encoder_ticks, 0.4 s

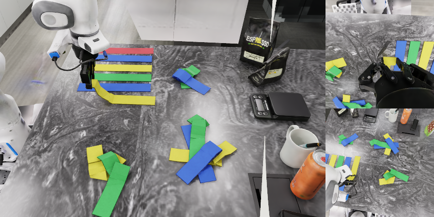R joints 3 -35 2 -154 4 114 10, 324 40 86, -9 3 -100, 13 99 2, 49. Camera 472 -766 711, 11 71 -70, 99 -14 1
2082,1646,2075,299,2094,3340,2157,49

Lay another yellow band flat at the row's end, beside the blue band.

2094,1590,2096,185,2109,3411,2185,10
